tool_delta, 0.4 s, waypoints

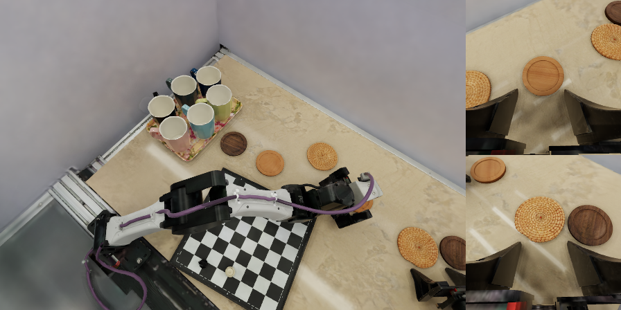R 526 740 -3, -2 41 91, 100 -2 3, 88. L 332 731 193, 85 44 28, 31 0 -95, 88. Camera 762, -1 91 42, 100 1 0

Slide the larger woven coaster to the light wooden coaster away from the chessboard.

R499494502503501502501 L540502481500502500501
